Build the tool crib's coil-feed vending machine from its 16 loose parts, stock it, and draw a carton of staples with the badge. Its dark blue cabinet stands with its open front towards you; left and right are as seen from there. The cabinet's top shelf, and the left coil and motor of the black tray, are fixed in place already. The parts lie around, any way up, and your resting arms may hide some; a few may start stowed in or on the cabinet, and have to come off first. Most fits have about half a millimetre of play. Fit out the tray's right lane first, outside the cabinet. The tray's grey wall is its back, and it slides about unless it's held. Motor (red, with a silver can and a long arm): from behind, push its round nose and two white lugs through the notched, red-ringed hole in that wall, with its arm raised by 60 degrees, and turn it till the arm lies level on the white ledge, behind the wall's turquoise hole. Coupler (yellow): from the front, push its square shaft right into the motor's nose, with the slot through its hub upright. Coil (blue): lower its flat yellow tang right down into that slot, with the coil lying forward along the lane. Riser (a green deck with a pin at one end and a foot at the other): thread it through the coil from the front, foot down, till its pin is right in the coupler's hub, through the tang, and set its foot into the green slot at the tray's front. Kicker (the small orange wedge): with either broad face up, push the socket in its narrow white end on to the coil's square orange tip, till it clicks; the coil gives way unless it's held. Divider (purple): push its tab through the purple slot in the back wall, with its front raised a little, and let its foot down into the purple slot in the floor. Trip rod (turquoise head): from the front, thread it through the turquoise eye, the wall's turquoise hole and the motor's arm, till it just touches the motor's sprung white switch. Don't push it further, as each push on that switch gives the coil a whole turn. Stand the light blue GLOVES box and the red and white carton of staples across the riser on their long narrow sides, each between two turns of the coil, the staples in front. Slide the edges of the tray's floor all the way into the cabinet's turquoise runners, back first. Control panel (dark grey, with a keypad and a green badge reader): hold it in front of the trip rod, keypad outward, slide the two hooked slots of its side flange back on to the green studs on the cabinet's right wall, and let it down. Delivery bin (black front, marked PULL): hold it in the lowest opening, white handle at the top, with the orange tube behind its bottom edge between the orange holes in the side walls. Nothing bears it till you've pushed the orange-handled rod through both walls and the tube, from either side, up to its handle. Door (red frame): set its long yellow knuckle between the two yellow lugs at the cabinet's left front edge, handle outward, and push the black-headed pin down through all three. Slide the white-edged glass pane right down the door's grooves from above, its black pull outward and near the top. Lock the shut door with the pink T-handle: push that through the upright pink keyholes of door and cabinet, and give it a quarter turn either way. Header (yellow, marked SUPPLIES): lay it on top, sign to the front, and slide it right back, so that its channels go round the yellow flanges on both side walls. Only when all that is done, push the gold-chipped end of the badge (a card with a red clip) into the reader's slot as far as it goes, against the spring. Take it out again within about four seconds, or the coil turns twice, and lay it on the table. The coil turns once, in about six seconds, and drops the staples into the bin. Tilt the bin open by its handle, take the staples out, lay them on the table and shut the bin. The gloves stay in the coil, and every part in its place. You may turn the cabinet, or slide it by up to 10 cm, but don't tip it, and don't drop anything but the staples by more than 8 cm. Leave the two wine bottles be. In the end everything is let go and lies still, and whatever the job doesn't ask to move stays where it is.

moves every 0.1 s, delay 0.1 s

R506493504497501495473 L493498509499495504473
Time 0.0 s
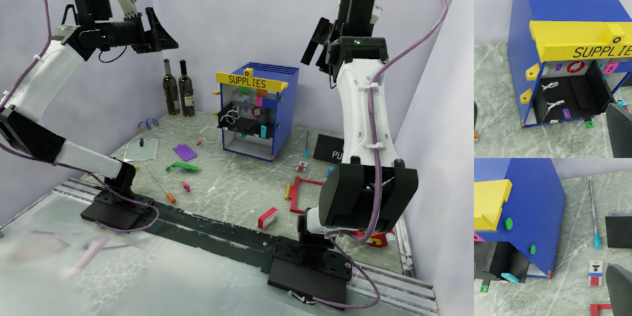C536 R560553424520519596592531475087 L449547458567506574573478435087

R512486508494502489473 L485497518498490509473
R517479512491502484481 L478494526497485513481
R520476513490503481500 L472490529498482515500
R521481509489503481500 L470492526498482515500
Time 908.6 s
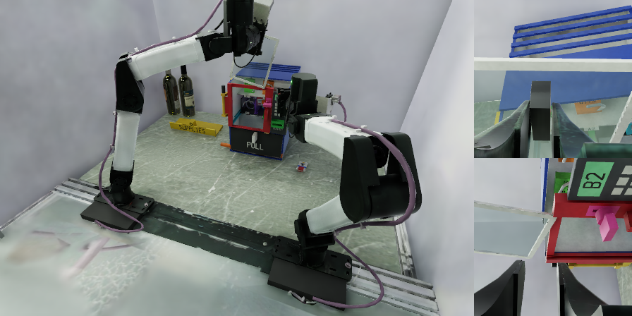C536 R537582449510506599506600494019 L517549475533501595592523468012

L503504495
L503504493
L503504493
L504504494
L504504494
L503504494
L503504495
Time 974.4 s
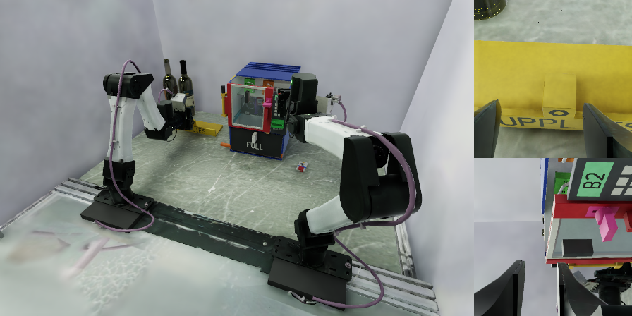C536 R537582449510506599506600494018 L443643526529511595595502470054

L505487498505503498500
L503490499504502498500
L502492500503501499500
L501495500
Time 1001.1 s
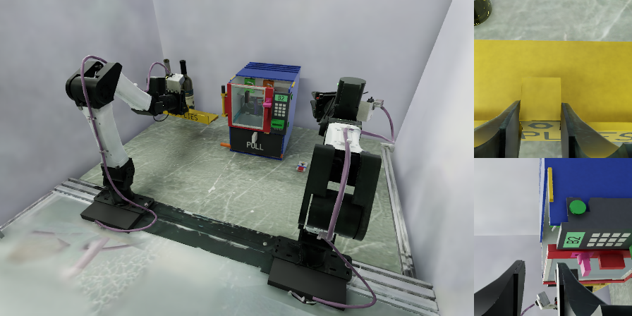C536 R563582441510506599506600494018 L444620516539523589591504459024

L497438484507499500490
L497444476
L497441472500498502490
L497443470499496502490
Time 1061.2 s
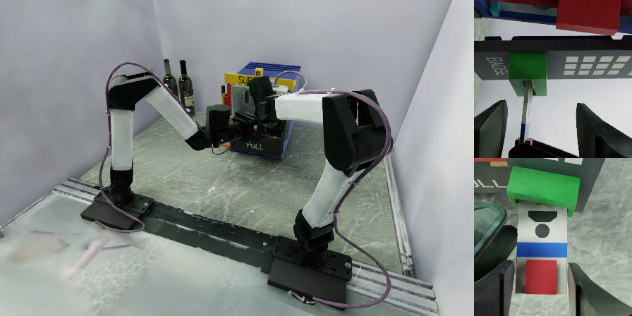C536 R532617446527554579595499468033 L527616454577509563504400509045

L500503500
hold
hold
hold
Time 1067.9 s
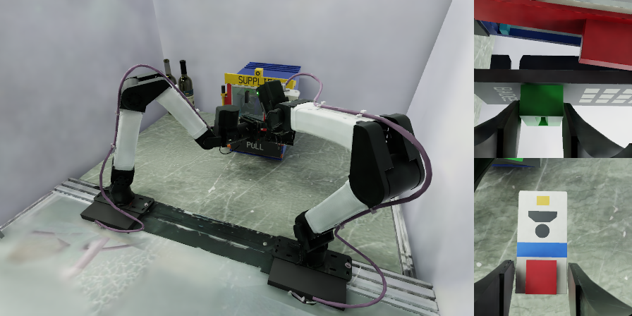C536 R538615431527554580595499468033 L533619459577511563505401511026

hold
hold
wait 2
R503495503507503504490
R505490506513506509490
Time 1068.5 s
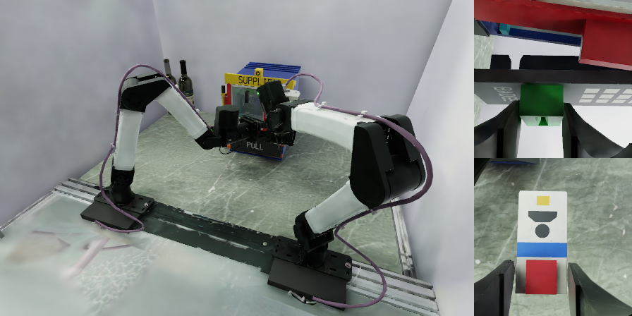C536 R538615431527554580595499469033 L533619459577511563505401511026

R507484509519508513490
R506477513524510516490
R505474516526511518490
R505474516527511518490
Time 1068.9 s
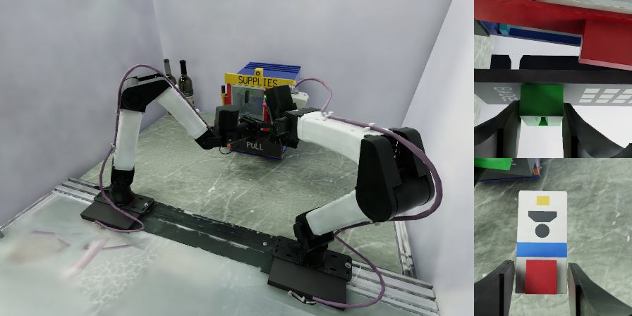C536 R541614431527546584593511464033 L533619459577511563505401511026

R507473517527512518490
R508472516528512519490
R508470516528513519490
R509469515529513519490
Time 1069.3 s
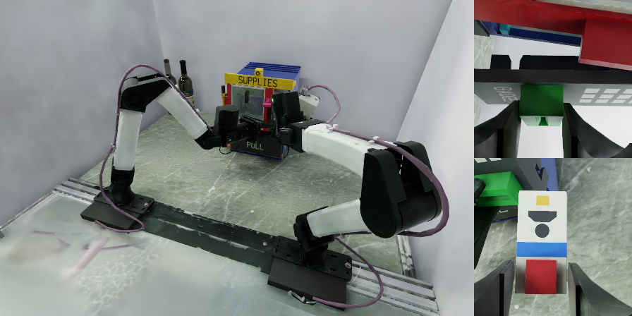C536 R543610433529533590586532461033 L533619459577511563505401511026

R509468515529513519490
R510468514529513519490
R511466513529513520490
R511466512530512520490
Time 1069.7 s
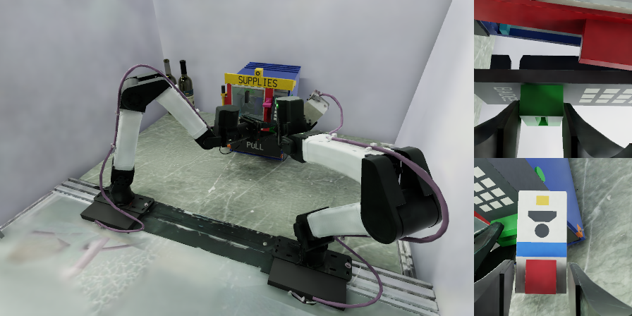C536 R545606436534518592576552462033 L533619459577511563505401511026

R511467511529512520490
R511469511529512519490
R508473509522509515490
R506479506516506511490
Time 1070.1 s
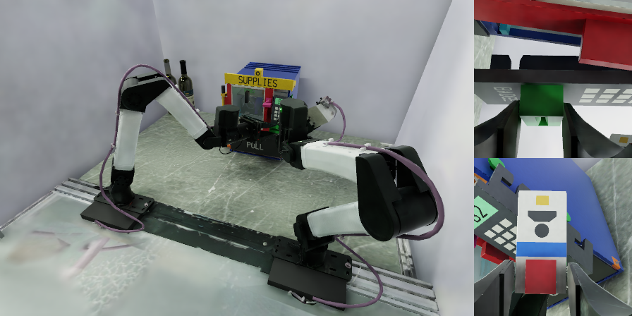C536 R548600438542502591563571469033 L533619459577511563505401511026

R504485503510504507490
R503488501508503505490
R502492501505502504490
R501495501504501503490
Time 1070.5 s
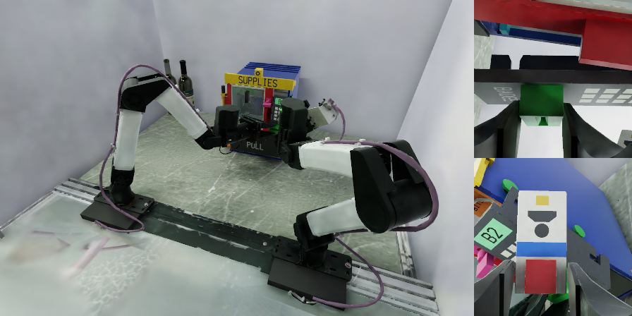C536 R549597439545498589559576473033 L533619459577511563505401511026

R500497501503501503490
R500498501
hold
R499502501
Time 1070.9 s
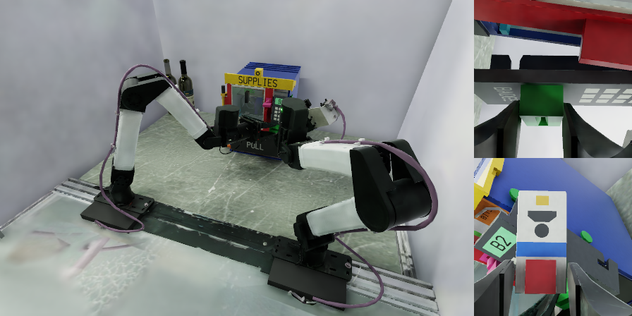C536 R549595439546496588556579475033 L533619459577511563505401511026

hold
hold
hold
hold
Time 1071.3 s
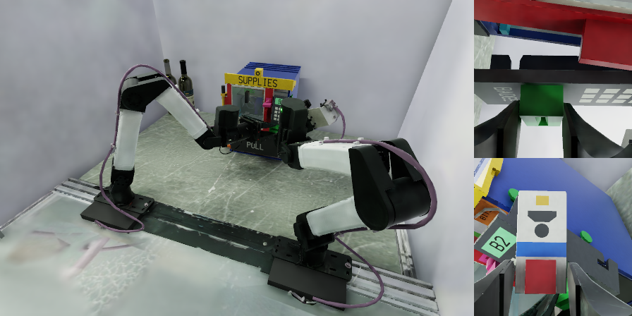C536 R549596440547496588556579474033 L533619459577511563505401511026

hold
R506514502492500497490
R513528504485500495490
R513529504485500495490
R513536505481499494490
R511538506479498494490
R509532505482498494490
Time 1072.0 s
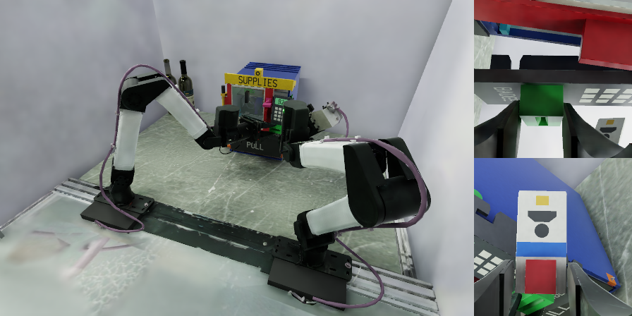C536 R554604441550506587558573462033 L533619459577511563505401511026

R512533505480498494490
R512531506480497493490
R511523506483498494490
R512525507482498494490
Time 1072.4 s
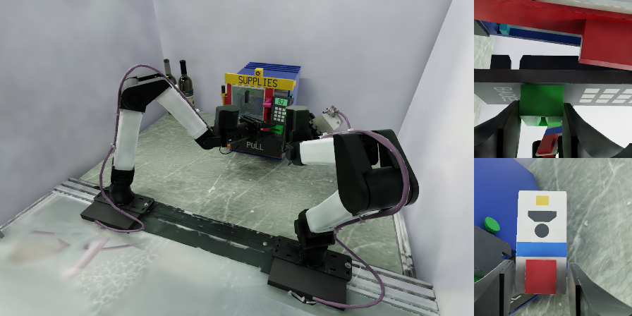C536 R559616441551520584560561448033 L533619459577511563505401511026

R512525508481497493490
R512517508485498494490
R513522508483498494490
R513524508482498493490
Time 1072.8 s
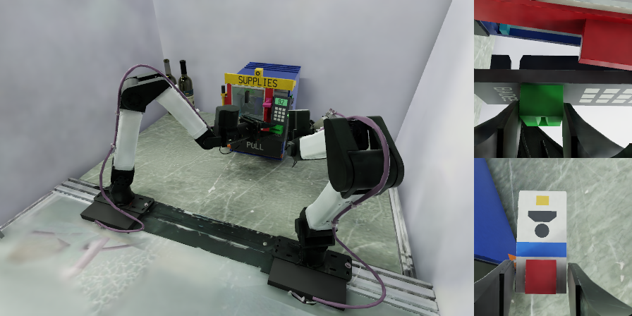C536 R563627442553533578563547438033 L533619459577511563505401511026

R512516509486498494490
R514521508483498494490
R516523508482498493490
R514516509486499494490
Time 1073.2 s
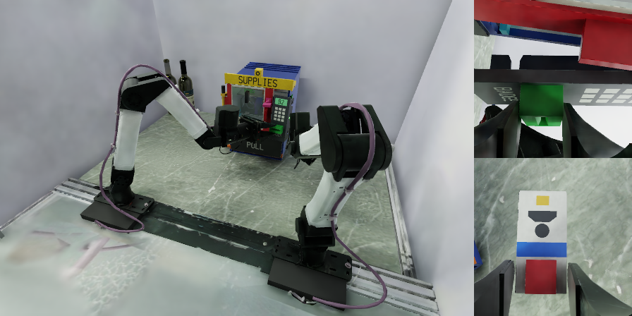C536 R568636443555544572565533431033 L533619459577511563505401511026

R515522508484499493490
R516522507483499493490
R515516509486499494490
R515516508486499494490
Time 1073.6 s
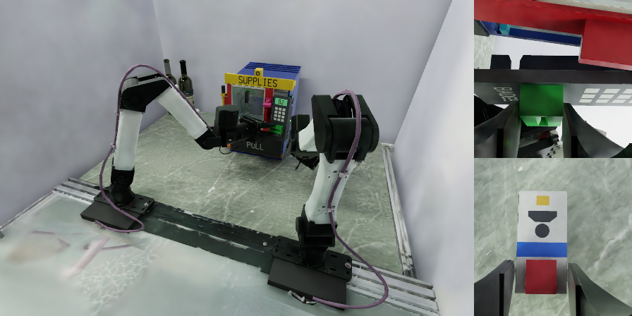C536 R572646445557552563566517426033 L533619459577511563505401511026

R513513506488499495490
R512512508489499495490
R512511507490500495490
R509508505493500496490
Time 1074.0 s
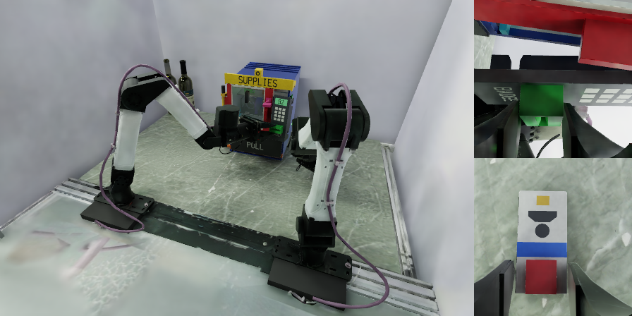C536 R575653446559558556566505425033 L533619459577511563505401511026

R507504505496500497490
R506502504499500497490
R506501506
R505501506
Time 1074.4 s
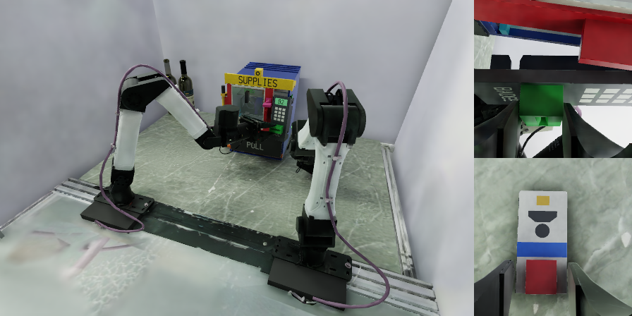C536 R576657446559560553567501426033 L533619459577511563505401511026

R505503505
R505502503
R505500502
R505499500
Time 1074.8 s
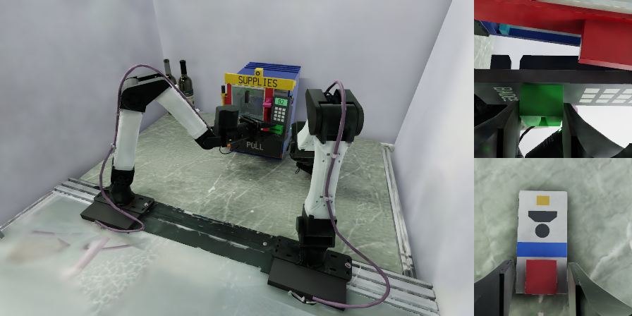C536 R576659447559560554567501426033 L533619459577511563505401511026

R505499500
R505499499
R505499499
R504500499
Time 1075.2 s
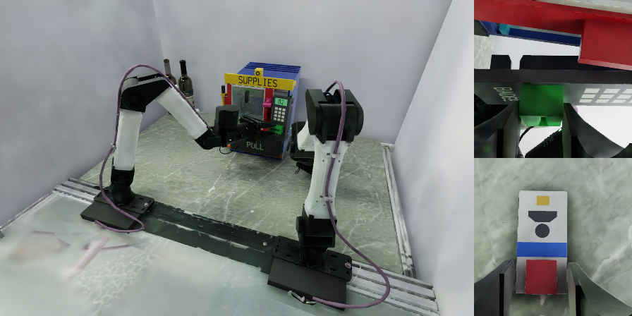C536 R576658447559559555567502426033 L533619459577511563505401511026

R503500499
R503500499
R502499499
hold
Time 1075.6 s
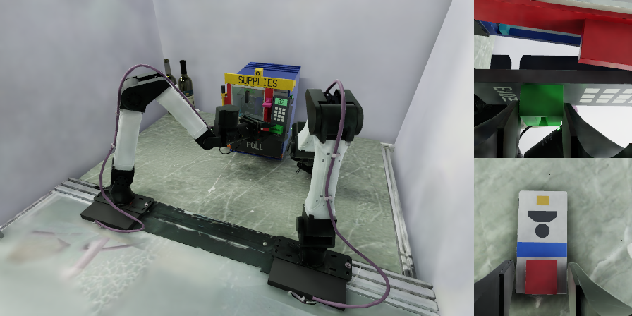C536 R577659447560559554567500426033 L533619459577511563505401511026

hold
hold
R500502500
R499505500
R499506501
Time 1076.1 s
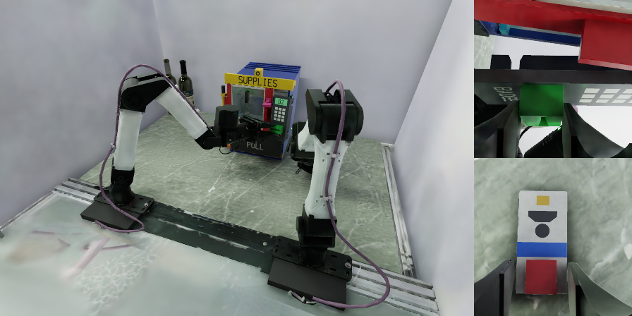C536 R577659447561558554567500425033 L533619459577511563505401511026

R499509500
R499509501
R499507501
R499506500
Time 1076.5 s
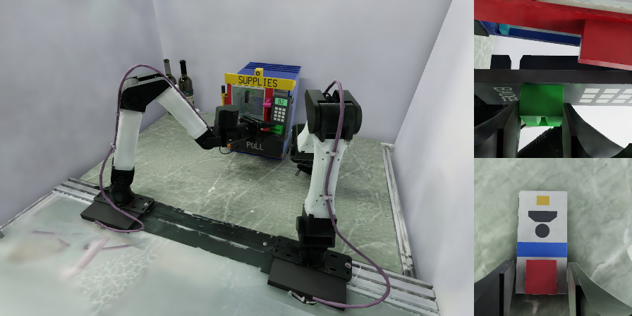C536 R577660447561558554566500425033 L533619459577511563505401511026

R498506498
R498506497
R498506497
R497506497
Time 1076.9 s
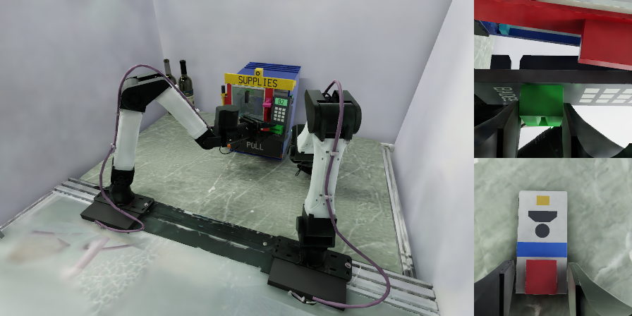C536 R578660448562557555566501425033 L533619459577511563505401511026

R497506497
R497506497
R500500500500500500490
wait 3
R500500500500500500516
R500500500500500500516
R500500500500500500515
hold
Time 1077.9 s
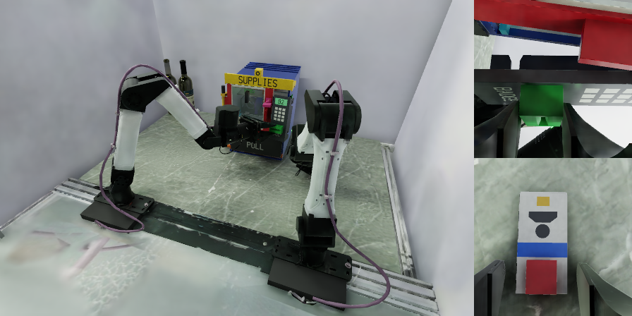C536 R578660448562556555566501425047 L533619459577511563505401511026

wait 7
R493493494
R486485488
R481477484501500502500
R478469484503500503500
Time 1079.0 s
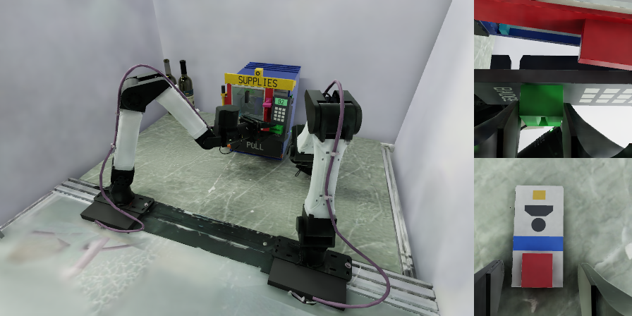C536 R576660446561558554566499425048 L533619459577511563505401511026

R482459494511501508500
R486456501517501513500
R488456504520500517500
R486457508521498520500
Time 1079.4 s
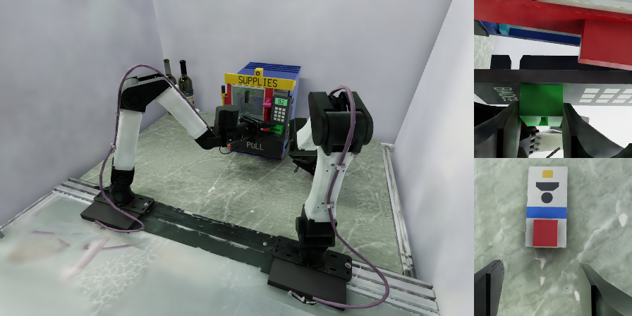C536 R571650443557558559567509426048 L533619459577511563505401511026

R486457509522498522522
R485457510522497523522
R483456510522496524516
R483455511522496524500
